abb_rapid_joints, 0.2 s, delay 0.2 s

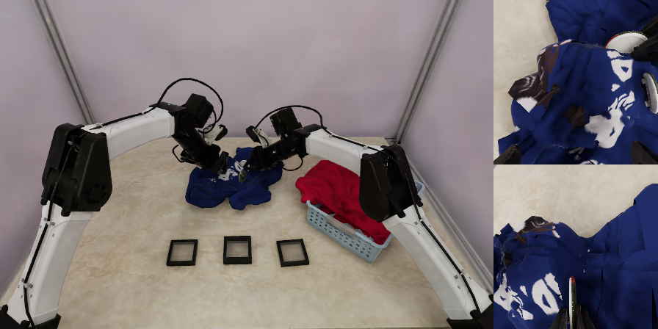R joints 30 156 140 -33 -30 7, 522 7 59, 25 72 -64, 63 -62 -46, 7. L joints -28 135 121 -50 6 2, 487 116 90, 33 -30 -90, -55 -83 7, 82. Camera -174 15 648, 77 0 -64, 0 -100 0
T_ROB_R: MoveAbsJ [29.6,155.8,140.2,-33.1,-29.9,7.0], vmax, fine, tool0;
T_ROB_R: g_MoveTo 7.5;
T_ROB_L: MoveAbsJ [-28.1,135.3,120.9,-50.3,6.3,2.5], vmax, fine, tool0;
T_ROB_L: g_MoveTo 82.3;

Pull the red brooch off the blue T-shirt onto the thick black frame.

T_ROB_R: MoveAbsJ [29.5,155.8,140.1,-32.9,-30.0,7.0], vmax, fine, tool0;
T_ROB_R: g_MoveTo 0.0;
T_ROB_L: MoveAbsJ [-28.1,140.2,121.1,-43.3,6.9,3.3], vmax, fine, tool0;
T_ROB_L: g_MoveTo 81.8;
